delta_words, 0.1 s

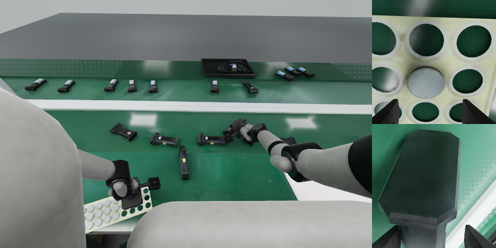R 292 651 597, -10 71 69, -56 -62 55, 43. L -199 659 202, -1 100 -1, 34 -1 -94, 44. Base. Camera 687, 1 72 69, 100 -1 0

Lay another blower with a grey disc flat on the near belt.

R right 2 up 1 away 1 tipaway 0 open 1 L right 1 down 9 near 2 tipaway 0 close 1 B500500500
